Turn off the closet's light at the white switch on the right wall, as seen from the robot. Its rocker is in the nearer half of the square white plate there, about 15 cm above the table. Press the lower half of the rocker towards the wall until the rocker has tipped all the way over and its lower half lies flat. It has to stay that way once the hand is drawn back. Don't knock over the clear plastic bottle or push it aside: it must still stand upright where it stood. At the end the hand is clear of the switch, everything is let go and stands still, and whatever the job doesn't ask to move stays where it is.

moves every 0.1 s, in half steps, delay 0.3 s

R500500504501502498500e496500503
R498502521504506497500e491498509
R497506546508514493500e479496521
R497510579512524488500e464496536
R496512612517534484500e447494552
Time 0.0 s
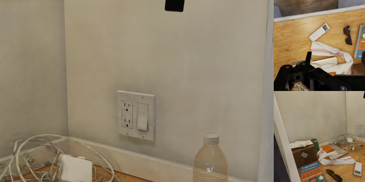C512 R499509369488599490431485429088e587439286

R491516643521542481500e430496568
R490520669526548479500e416500583
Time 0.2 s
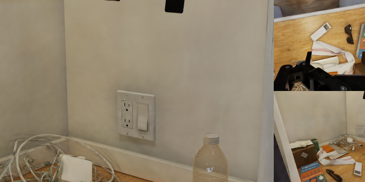C512 R499510371489599491429486431088e586438287

R489526689530554479500e407506597
R487532706535556479500e399514608
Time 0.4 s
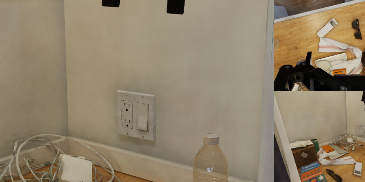C512 R499511378492600496423492437088e583438290

R486538716538558481500e395526617
R484544725542560483500e391538625
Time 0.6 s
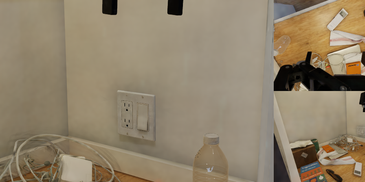C512 R499513389497600504416500446088e578438295

R484550731546560485500e391550629
R481556732548558488500e391564634
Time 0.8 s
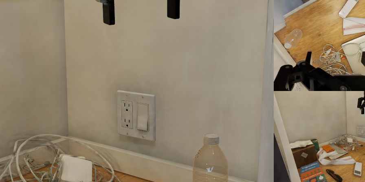C512 R499515403503599513409508458088e572439301

R480562729551554492500e396578634
R478570724552550495500e401592632
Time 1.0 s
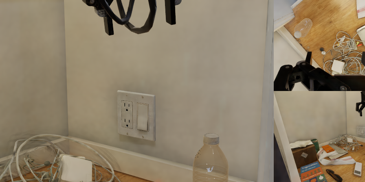C512 R499519418510597522405516474088e565441309

R476576714553544497500e408602626
R475582702553540502500e417612622
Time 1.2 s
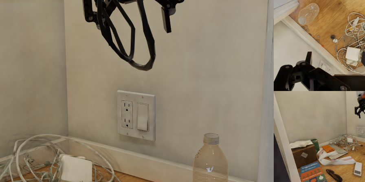C512 R498524434517593532403521490088e558444318

R474588688552534503500e426620613
R472592674550528507500e437624605
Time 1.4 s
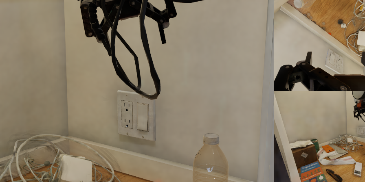C512 R497529449523588541403523505088e552450326

R472592656547522508500e446626596
R471590640544518511500e455626585
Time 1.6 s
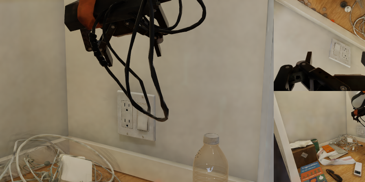C512 R496535459527584548404523514088e547455333

R473586621541512512500e464620573
R473580603537508512500e472612562
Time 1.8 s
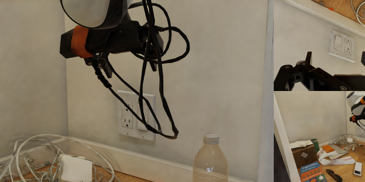C512 R495544473530576557405518526088e542465341

R477572587532506512500e479602552
R478558572526504511500e484588541
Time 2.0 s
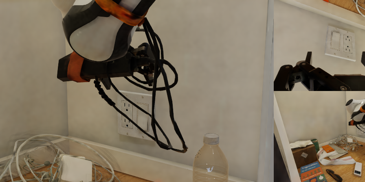C512 R493552481532571563406514532088e539473347

R482542558520502510500e488572532
R487522545514500507500e493554523
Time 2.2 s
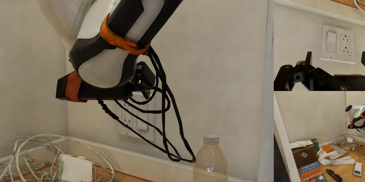C512 R492559487531567568407508535088e537480351

R490506533512500504500e497534514
R492494525510500503500
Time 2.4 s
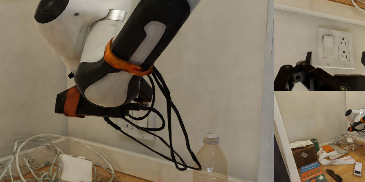C512 R491564490531564570407505536088e536485353

R495490520508498502500
R496492516
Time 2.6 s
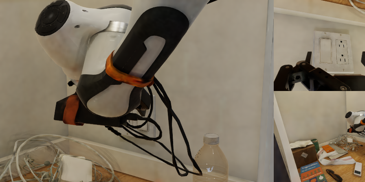C512 R490568493530563572407502537088e535489355

R497494514
R497494514
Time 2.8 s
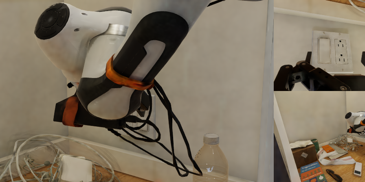C512 R490568494530562573407501537088e535490355

R498496513
R498500508
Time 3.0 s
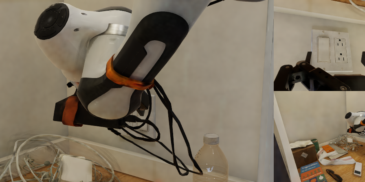C512 R490567494530561573407501537088e535490356

R498502504
hold
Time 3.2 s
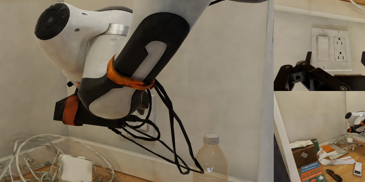C512 R490567495530561574407501537088e535490356

hold
hold
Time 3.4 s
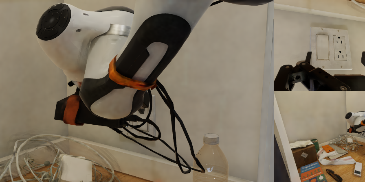C512 R490567496529560574407500536088e535491356

hold
hold
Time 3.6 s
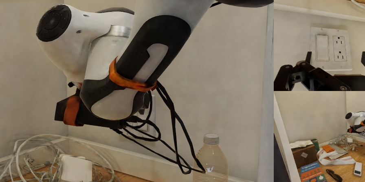C512 R490567496529560575407500536088e535491356

hold
hold
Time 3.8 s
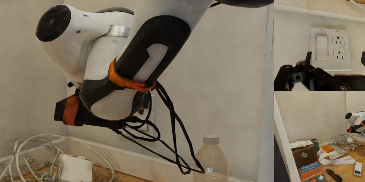C512 R489567496529560575407500536088e535491356

R507510504498502499460
R512520508498500499460
R517536515498500499460
R521546521500500500460
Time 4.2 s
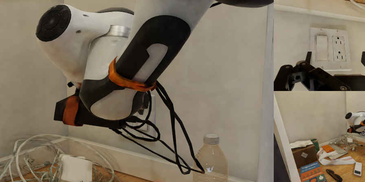C512 R489567496529560575407500536087e535491356

R521550526500500500460
R520548528502500501460
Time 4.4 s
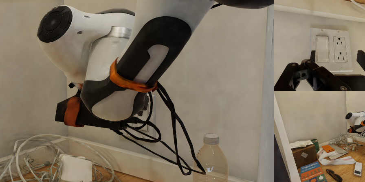C512 R490568497529560574407500537072e536492357

R515538528502500501460
R512530526503498499461
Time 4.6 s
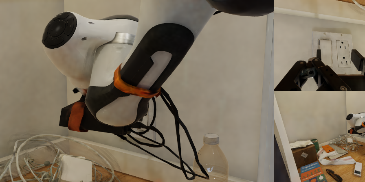C512 R492572498529561574407500537054e536494358

R508522524503498499470
R508520524503498499479
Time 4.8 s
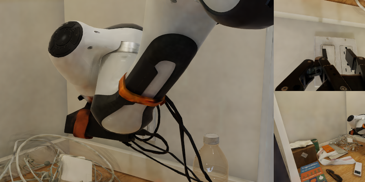C512 R494575499530561573407500537035e537497359

R507512521503498499489
R507508521
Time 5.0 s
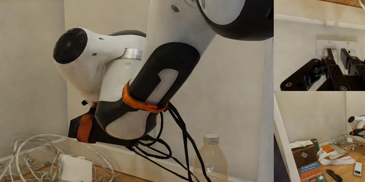C512 R496578501529561573407500537017e537499360

R505502521
R505500521
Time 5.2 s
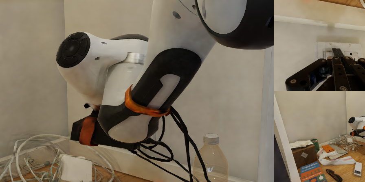C512 R496579502529561573407500537003e537500361

R505500521
R505500521
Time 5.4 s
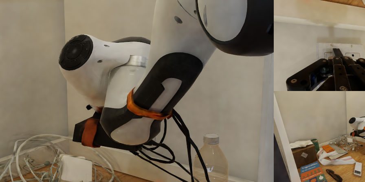C512 R498580503529561574407499538000e538502362

R504500515
R506498514
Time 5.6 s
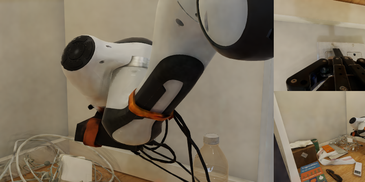C512 R498580504529560574407498538000e538503362

R503498504
R496498494
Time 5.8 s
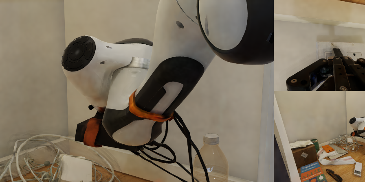C512 R498580505529560574407498538000e538504362

R487490480
R477484466
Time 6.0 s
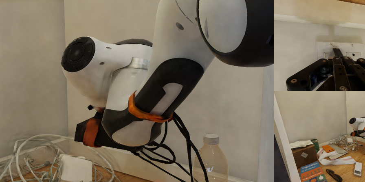C512 R498580505529560574407498537000e538505362

R464464446497498496540
R459446430497500496540
R459422417497502496540
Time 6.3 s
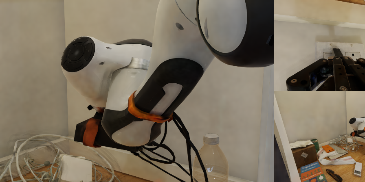C512 R498580505529560575407498537000e538505362

R465406409497504496540
R475402407496506494540
